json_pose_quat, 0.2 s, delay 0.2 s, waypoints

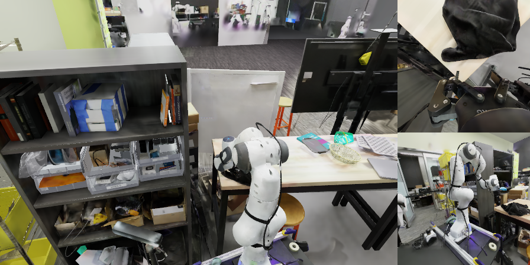R 494 -152 79, 9 -19 -98, -91 -42 0, 89. Camera -451 469 1129, 78 -32 -54, -37 -93 0
{"arm": {"position": [0.494, -0.152, 0.079], "rotation": [0.055, 0.838, -0.536, 0.090], "gripper": 0.089}}

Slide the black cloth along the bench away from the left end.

{"arm": {"position": [0.500, -0.165, 0.018], "rotation": [0.057, 0.839, -0.534, 0.089]}}
